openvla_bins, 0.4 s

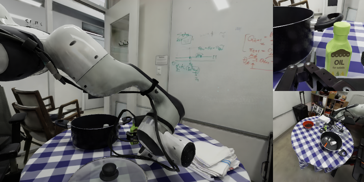R -7 208 676, -45 7 89, 89 -3 45, 75. Camera 338, 3 -99 -10

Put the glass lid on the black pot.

128 128 128 128 128 128 227
